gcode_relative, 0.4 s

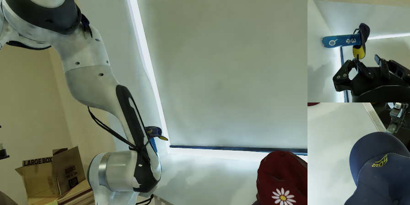R 570 47 193, 90 35 26, -21 -17 96, 62. Camera 45 -457 344, 79 61 2, 59 -76 -25

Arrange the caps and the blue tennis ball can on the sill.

G91 G1 X0.4 Y0.2 Z0.0 A0.0 B-0.2 C-0.2 S61.4
